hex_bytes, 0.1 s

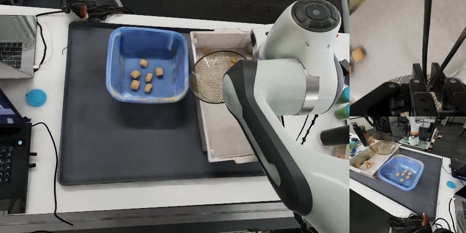R 319 595 234, 21 98 1, -59 13 -80, 14. Camera 855, 15 96 24, 99 -16 0

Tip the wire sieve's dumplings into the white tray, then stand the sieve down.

7F78B380B7DF7B787EFFF
